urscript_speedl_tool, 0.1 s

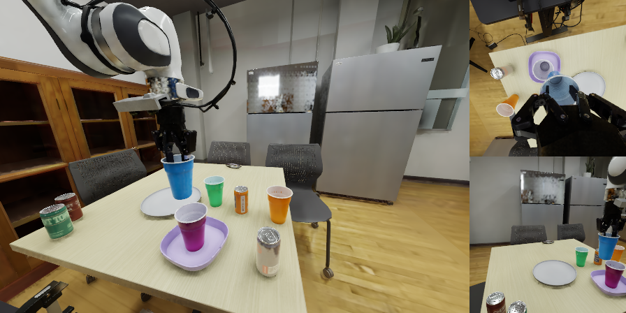R -168 130 411, 2 100 1, -92 1 40, 54. Camera 388, -1 27 96, 100 3 0

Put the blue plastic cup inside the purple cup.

speedl(in_tool([0.013, -0.064, 0.004, 0.00, 0.00, 0.00]), a=5)
rq_move(97)
